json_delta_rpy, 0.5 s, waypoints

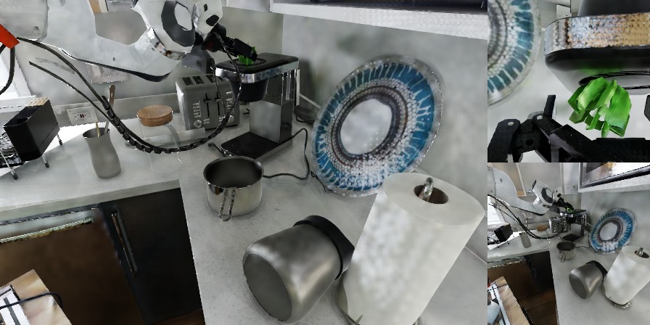R 823 14 370, 84 -19 -50, 22 98 0, 87. Camera 140 -559 536, 64 56 -52, 65 -76 -2

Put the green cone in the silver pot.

{"arm": {"position": {"x": 4.7, "y": -0.5, "z": 0.3}, "rotation": {"roll": 0.0, "pitch": -0.2, "yaw": 0.0}}}
